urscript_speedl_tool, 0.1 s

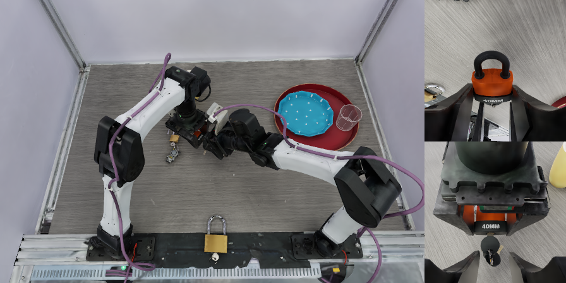R -24 831 469, -72 51 46, 53 -2 85, 41. L -67 841 491, -1 100 -3, 54 3 84, 48. Camera 954, -2 87 49, 100 3 0

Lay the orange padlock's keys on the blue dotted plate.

speedl(in_tool([0.004, 0.002, 0.000, 0.00, 0.00, 0.00]), a=5) # right
rq_move(133) # right
speedl(in_tool([-0.025, -0.001, 0.000, 0.00, 0.00, 0.00]), a=5) # left
rq_move(245) # left
